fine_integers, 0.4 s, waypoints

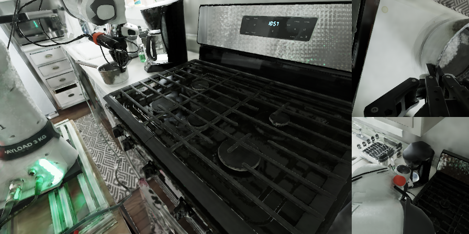R 390 320 73, -10 23 -97, -30 92 24, 6. Camera 128 -504 367, 43 67 -60, 78 -61 -12
38971,31981,7330,4825,-30224,-3688,597

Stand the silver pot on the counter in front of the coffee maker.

40238,33583,7240,5150,-30282,-4120,398
